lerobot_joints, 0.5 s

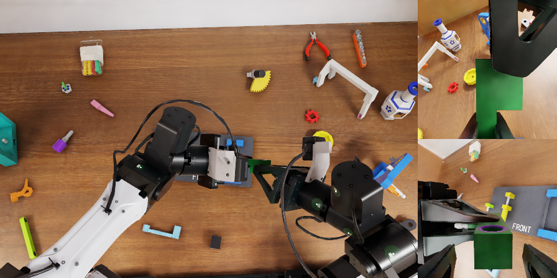R joints 26 39 43 -34 -17 41, 213 -90 262, 61 63 -49, 19 -71 -68, 54. L joints -34 78 53 -11 46 52, 243 -53 232, 7 -91 -41, -93 9 -36, 12. Camera 33 35 906, 36 -2 -93, -4 -100 1
{"right_j1.pos": 26.2, "right_j2.pos": 38.8, "right_j3.pos": 42.6, "right_j4.pos": -34.2, "right_j5.pos": -17.4, "right_j6.pos": 40.6, "right_grip.pos": 57, "left_j1.pos": -33.7, "left_j2.pos": 78.1, "left_j3.pos": 53.5, "left_j4.pos": -11.2, "left_j5.pos": 45.9, "left_j6.pos": 52.0, "left_grip.pos": 12}

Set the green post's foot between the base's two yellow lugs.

{"right_j1.pos": 28.3, "right_j2.pos": 41.1, "right_j3.pos": 41.3, "right_j4.pos": -30.5, "right_j5.pos": -14.8, "right_j6.pos": 42.1, "right_grip.pos": 57, "left_j1.pos": -33.7, "left_j2.pos": 78.1, "left_j3.pos": 53.5, "left_j4.pos": -11.2, "left_j5.pos": 45.9, "left_j6.pos": 52.0, "left_grip.pos": 0}
